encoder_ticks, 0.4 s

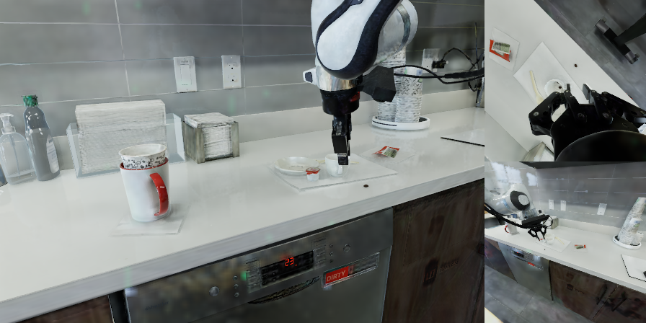R joints -11 7 8 -128 -23 142 -30, 567 -68 76, 11 -24 -96, -68 69 -25, 35. Camera 33 399 286, 88 -36 -30, -39 -92 -4
1923,2126,2137,592,1787,3660,1704,35

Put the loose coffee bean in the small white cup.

1870,2102,2132,584,1967,3631,1436,36
